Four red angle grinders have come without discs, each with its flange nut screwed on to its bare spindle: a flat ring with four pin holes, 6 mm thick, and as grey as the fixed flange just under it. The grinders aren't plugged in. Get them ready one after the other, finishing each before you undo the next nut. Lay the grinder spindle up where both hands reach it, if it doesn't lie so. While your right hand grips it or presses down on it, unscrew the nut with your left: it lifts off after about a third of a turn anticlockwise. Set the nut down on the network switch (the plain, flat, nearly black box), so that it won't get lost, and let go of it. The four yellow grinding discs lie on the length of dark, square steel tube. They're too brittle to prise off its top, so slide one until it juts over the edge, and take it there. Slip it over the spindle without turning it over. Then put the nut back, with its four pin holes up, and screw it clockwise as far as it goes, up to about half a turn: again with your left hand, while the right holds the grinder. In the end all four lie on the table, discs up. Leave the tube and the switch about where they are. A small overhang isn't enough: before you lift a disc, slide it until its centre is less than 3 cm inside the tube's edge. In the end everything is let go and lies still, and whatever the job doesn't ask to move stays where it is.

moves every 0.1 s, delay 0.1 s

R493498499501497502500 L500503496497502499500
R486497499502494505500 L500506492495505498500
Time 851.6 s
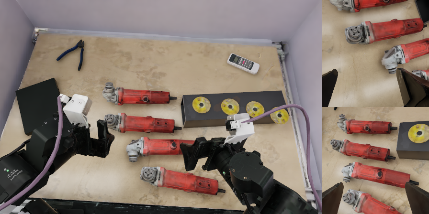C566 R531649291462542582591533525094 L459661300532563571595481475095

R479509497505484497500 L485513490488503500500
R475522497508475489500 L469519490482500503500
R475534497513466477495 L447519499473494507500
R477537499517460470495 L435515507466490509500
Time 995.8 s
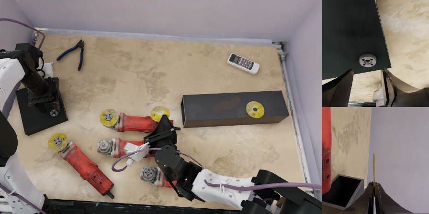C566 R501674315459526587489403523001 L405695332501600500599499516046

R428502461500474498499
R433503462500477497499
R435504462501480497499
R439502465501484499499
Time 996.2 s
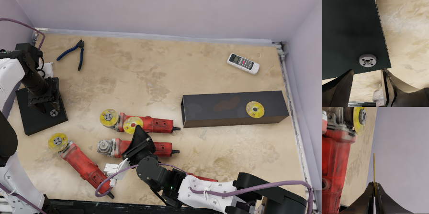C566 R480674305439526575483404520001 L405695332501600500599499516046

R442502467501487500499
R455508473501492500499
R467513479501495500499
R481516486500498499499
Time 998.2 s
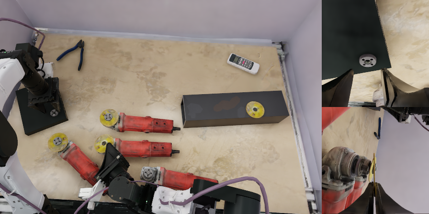C566 R462682294431527568479404517001 L405695332501600500599499516046

hold
R499501500
R498501500
R496500500
R495499500
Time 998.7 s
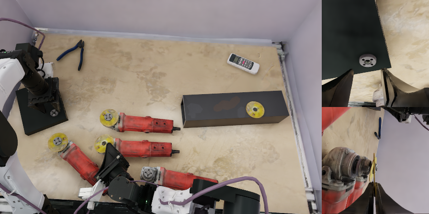C566 R461682295431526568480404517001 L405695332501600500599499516046

R495500500
R496502500
R498508499
R500511499
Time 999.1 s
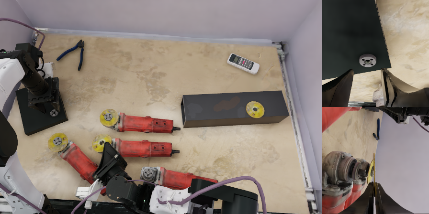C566 R460682295431526568481403517001 L405695332501600500599499516046

R501510499
R501507498
R501506498
R502508498
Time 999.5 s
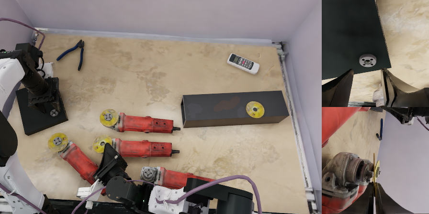C566 R460684295431526568480404518001 L405695332501600500599499516046

R503510498
R503510498
R504507497
R504505497
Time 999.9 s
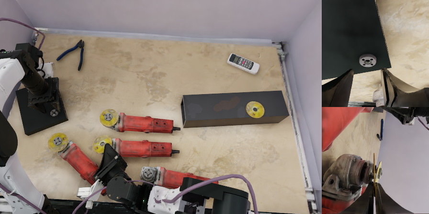C566 R460686295431526568481403517001 L405695332501600500599499516046

R504504497
R504505497
R504505497
R504504498
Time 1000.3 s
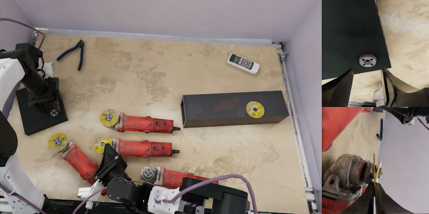C566 R460686295431526568481403517001 L405695332501600500599499516046

R503503499
R502502500
R501503500
R501503500
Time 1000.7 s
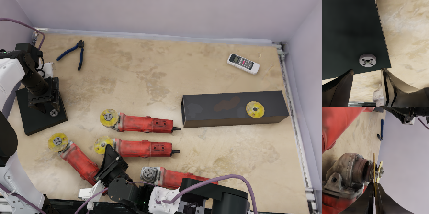C566 R460686294431526568481403517001 L405695332501600500599499516046

R501502500
R501502500
R501502500
R501502500
R501502500
R501502500
R501502500
R501502500500499498519
R501502500500499498519
R500502500500500498517
R497496500
R496493501
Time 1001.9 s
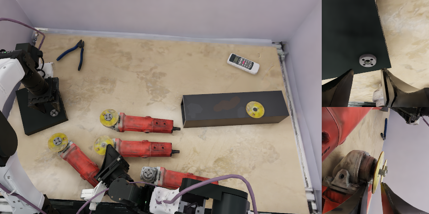C566 R462688294432529567478404518019 L405695332501600500599499516046

R496493501
R496494501
R499493499
R502492498501501503500
R507493493
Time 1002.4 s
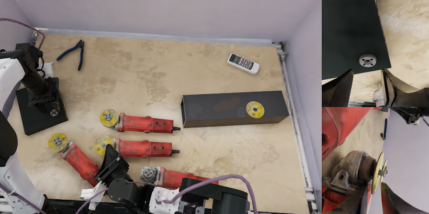C566 R462688293432529567477404518019 L405695332501600500599499516046

R512494489
R516492486501500502500
R518490485
R517494489499501499500
R515499492498501496500
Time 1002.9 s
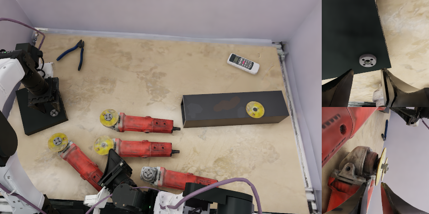C566 R465688289431530566475405517019 L405695332501600500599499516046

R517499489493497492500
R522501484488494488500
R534496486472495494506
R543491490457499502506
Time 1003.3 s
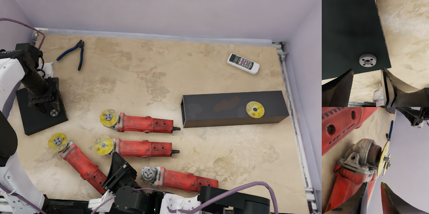C566 R469685286431540560468408523021 L405695332501600500599499516046

R552496496444503505529 L500501500
R557504499437506505525 L500502501
R557516494434504504540 L500504501501500500500
R554520487431502503525 L500506500
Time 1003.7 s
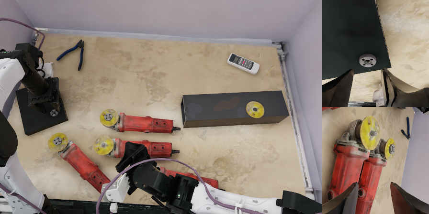C566 R484677290427554542482426564055 L405695332501600500599499516046

R549513489433502506518 L500509499
R544503493436503509500 L500512498
R539504504447505510500 L501514497
R535510513456507510500 L501515497
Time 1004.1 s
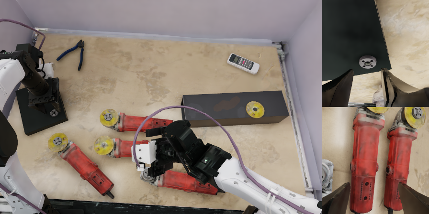C566 R503678297424563517499473596073 L405697332501600500599499516046

R524523505467504506500 L501513498
R515532495475500503500 L500513498
R506525486483497502500 L500511498499500500500
R500518484489496503500 L500510498
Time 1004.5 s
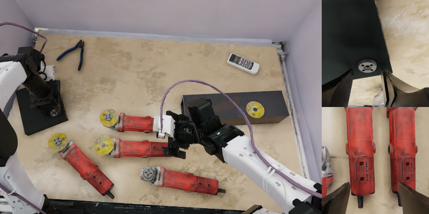C566 R508684300423563508504492600073 L405699332501600500599499516046

R501513487492498502500 L500508498
R502512488493498501500 L500508499
R501509492494499501500 L501507499
R501508493495499501500 L501507499
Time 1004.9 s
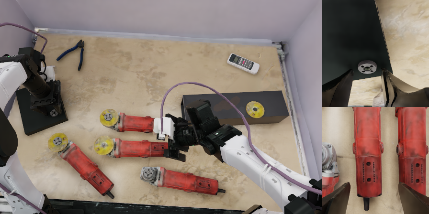C566 R508686299422563505503495600073 L405699332501600500599499516046

R501508493495499501500 L500506498
R501508493495499501500 L500505498
R501508494495499501500 L500503498
R501506496496500501500
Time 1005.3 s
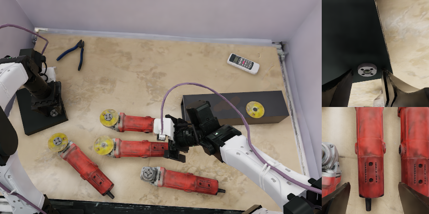C566 R508687297422563503502498600073 L405701331501600500599499516046

R500502499
hold
R499498501
R499498502
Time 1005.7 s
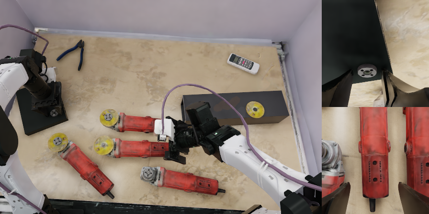C566 R508688296422562501502501600073 L405701331501600500599499516046

R500499502
hold
hold
hold
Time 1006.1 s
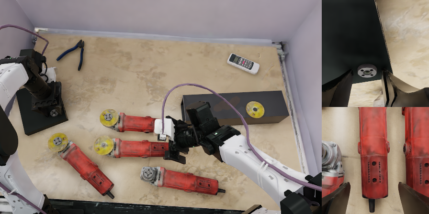C566 R508688297421562502502500600073 L405701331501600500599499516046

hold
L500499500500500500460
L500499500500500500460
L500499500500500500467
L500499500500500500474
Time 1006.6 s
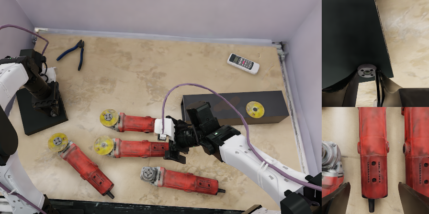C566 R508688297421562502502500600073 L405701331501600500599499516027

L500500500500500500474
L500499500500500500474
R497501504503500501500 L501496497499500500490
R495502508505500503500 L501492494497500500490
R495512507505500503500 L508483492499499500490
R496522506504500502500 L513474492500498500490
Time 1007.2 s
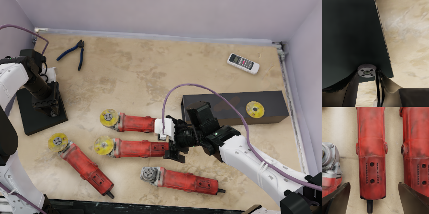C566 R507688298420560504502497600073 L406701330501600498599499516027

R499532501501499500500 L532466483501485500490
R501535498499499499500 L549458474502472501490
R501527498499499499500 L563455463502459501490
R500520499500499499500 L568457459502450501490
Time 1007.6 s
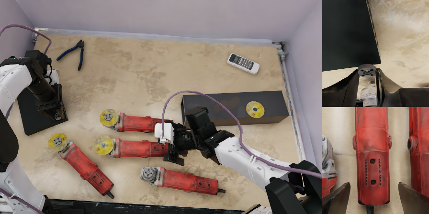C566 R509700296422562502502501600073 L419692322501600498593500536027

R499509501 L567463459501444501490
R498504502 L565468459500440501490
R499503501 L563471463500440500490
R499502501 L561473465501440500490
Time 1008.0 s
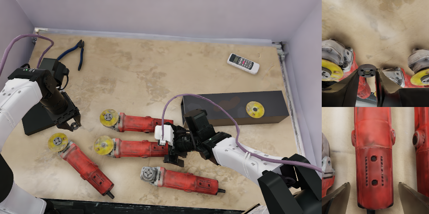C566 R508701297421562502503500600073 L437685310500600499571501570027

R500503500 L557477472502448499490
R500503500 L553481478503455498490
R500503500500499500460 L537494485502467499490
R500502500500499500460 L523505488500476499490
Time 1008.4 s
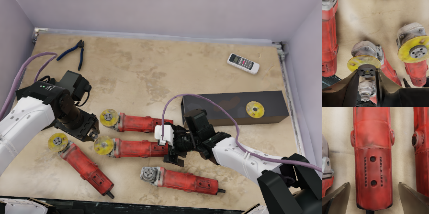C566 R508701297421562502502500600056 L455680300501600501538499593027

R500501500500500500460 L510510491499484500490
R500500500500500500460 L504509495500490500490
R500500500501500500460 L505504500502494499490
R500500500501500500460 L505501501503496499490
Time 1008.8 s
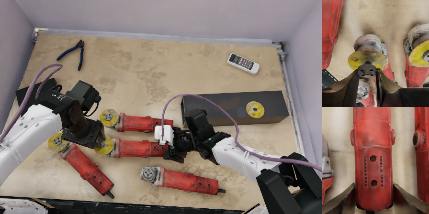C566 R508701297421562502502500600050 L456684298499600497529503596027

L505499501503497499490
L504499500502498499490
L503497500
L502497500
